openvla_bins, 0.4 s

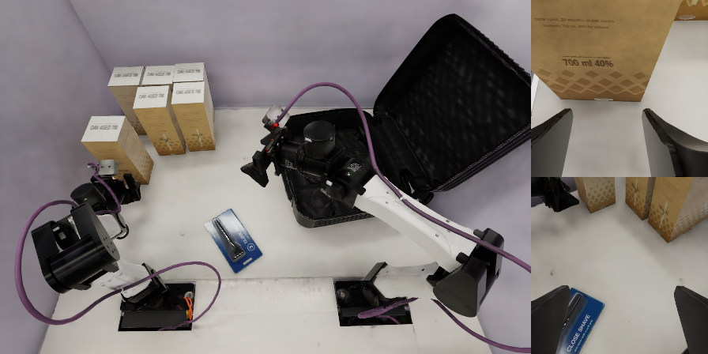R -26 -58 659, -86 -28 43, 48 -75 46, 94. L -461 22 889, -8 -64 76, 100 -6 6, 62. Camera 852, 1 -52 -85

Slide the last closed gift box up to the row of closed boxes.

128 128 128 128 128 128 254 125 129 128 127 128 128 167
